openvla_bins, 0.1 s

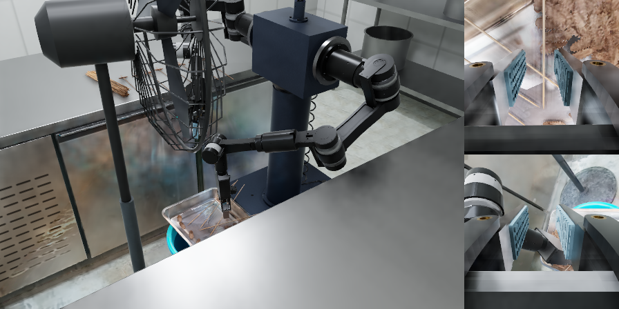R -124 -76 1494, 5 95 -30, -65 26 71, 28. L -28 229 1638, 5 79 61, 21 59 -78, 28. Camera 1522, 0 -83 -56

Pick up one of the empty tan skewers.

128 128 128 128 128 128 88 128 129 129 126 128 130 88
